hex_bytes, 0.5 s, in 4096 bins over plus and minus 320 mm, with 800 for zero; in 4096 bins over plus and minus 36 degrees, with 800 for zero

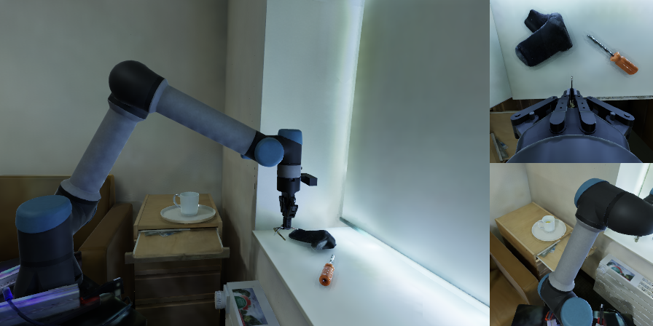R 145 329 957, 0 100 0, 18 0 -98, 6. Camera 508, 0 14 99, 100 -2 0

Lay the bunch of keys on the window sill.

7F080B95780180C7E7FFF
